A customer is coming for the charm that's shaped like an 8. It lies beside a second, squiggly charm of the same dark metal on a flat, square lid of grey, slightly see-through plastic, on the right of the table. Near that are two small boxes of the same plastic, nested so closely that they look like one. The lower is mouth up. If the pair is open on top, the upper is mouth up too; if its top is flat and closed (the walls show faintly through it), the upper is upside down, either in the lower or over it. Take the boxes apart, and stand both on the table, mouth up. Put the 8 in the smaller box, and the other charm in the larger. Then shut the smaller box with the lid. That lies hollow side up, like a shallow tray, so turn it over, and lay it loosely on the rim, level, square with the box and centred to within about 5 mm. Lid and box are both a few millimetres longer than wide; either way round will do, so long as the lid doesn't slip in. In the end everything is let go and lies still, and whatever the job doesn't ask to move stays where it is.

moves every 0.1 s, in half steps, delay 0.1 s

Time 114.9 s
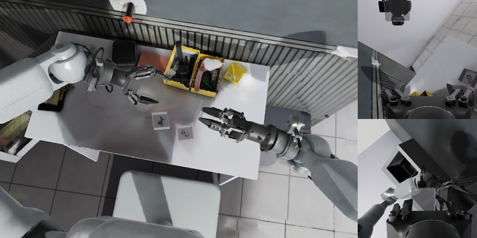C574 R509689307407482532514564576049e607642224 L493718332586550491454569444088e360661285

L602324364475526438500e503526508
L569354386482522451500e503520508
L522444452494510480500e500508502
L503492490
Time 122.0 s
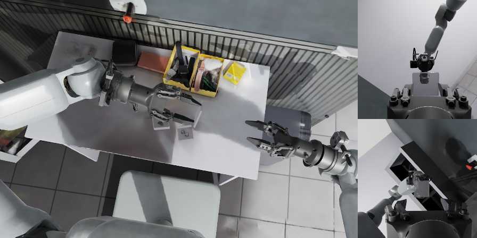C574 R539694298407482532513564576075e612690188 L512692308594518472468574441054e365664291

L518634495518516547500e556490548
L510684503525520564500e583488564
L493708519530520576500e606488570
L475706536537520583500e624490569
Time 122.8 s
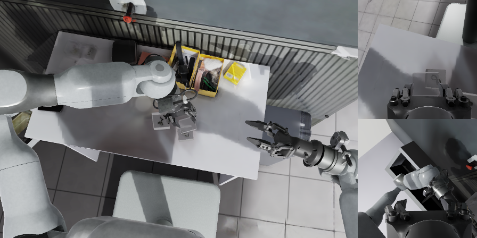C574 R539694298407482532513564576075e612690188 L507759318526595485404523482054e403661311

L486536547529504540500e587502511
L490518531518500523500e552502504
L497508512507500508500e518502501
L494504506
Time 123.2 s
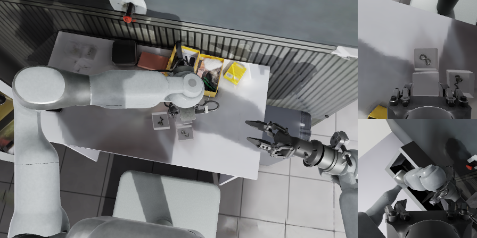C574 R539694298407482532513564576075e612690188 L504766326501600502401502487054e419661313

L496502502
L496502500
L496502500
L496502500
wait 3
L504508472e504504502
L514522419500502500500e512508501
L516524402498506500500e516510503
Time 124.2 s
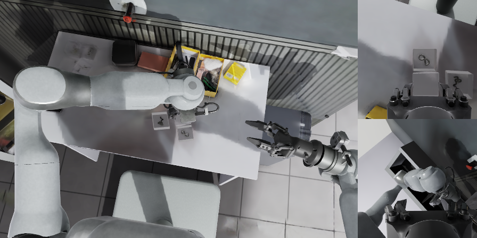C574 R539694298407482532513564576075e612690188 L504768323501600503401501486054e420662314

L509512439498506500500e510506501
L503500486
L504498500
L504498502
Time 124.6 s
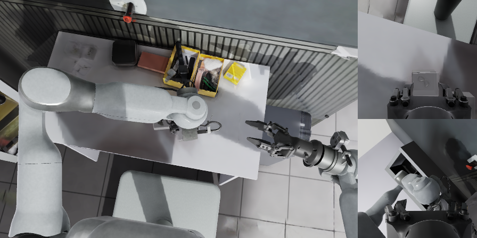C574 R539694298407482532513564576075e612690188 L505771313500600502401500489054e421663314

L504498502
L504498500
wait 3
L500504500
L500508500
L500508500
L498506500
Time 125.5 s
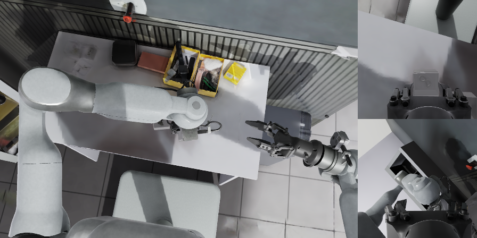C574 R539694298407482532513564576075e612690188 L506771313501600502401501488054e421663314

L498506500
L498506498500500500514
L498504498500500500512
L498504498500500502508
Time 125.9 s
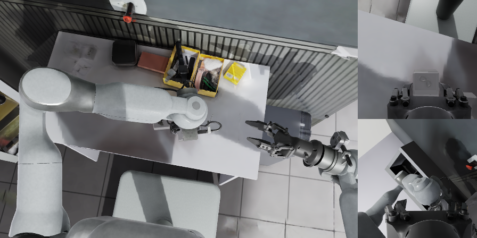C574 R539694298407482532513564576075e612690188 L506771313501600503401502488060e421664314

L496504500
L496502500e496510502
Le496510500
hold
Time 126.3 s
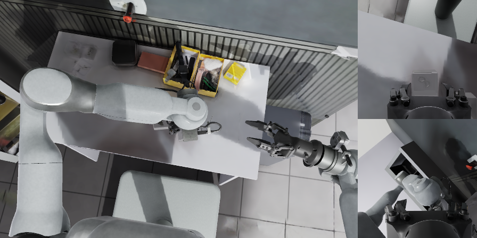C574 R539694298407482532513564576075e612690188 L506772313500600503401501489065e422664314

hold
hold
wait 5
L500488500500500500524
L500476500500500500524
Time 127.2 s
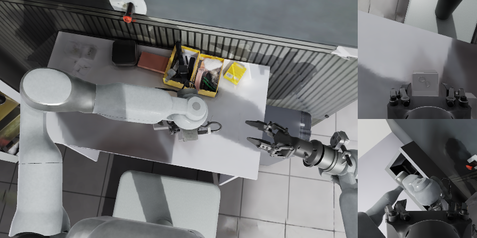C574 R539694298407482532513564576075e612690188 L506772313500600502401501488069e421664314

L502470500500502498516
L502470500
L500468498
L502468500
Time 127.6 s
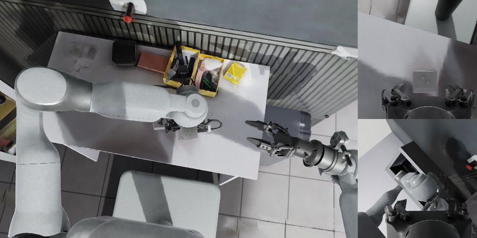C574 R539694298407482532513564576075e612690188 L506765313501600502401501489088e420662314

L502468500
L500476500
L500486500e504480496
L500496498e506484498
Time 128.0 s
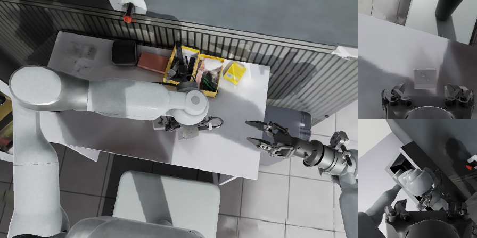C574 R539694298407482532513564576075e612690188 L506761313501600502401502488088e419659313

hold
hold
hold
hold
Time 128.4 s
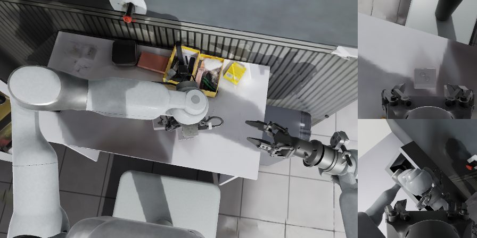C574 R539694298407482532513564576075e612690188 L506761313501600502401501489088e419658313

hold
hold
hold
hold
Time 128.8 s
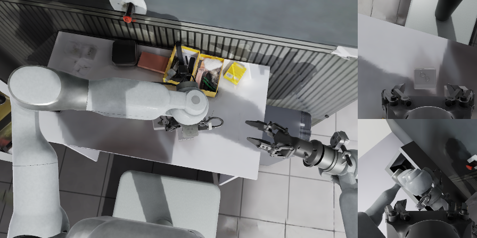C574 R539694298407482532513564576075e612690188 L506761313501600502401501489088e419657313

hold
hold
hold
hold
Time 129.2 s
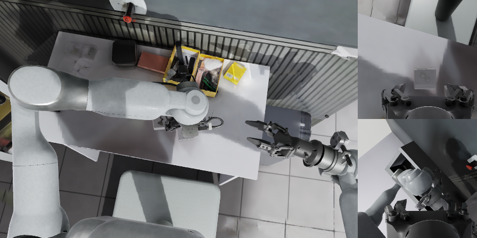C574 R539694298407482532513564576075e612690188 L506761313501600502401501489088e419657313

hold
hold
hold
hold
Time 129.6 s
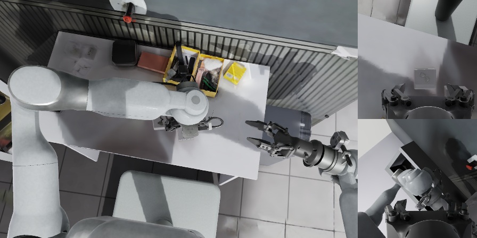C574 R539694298407482532513564576075e612690188 L506761313501600502401501489088e419657313

done
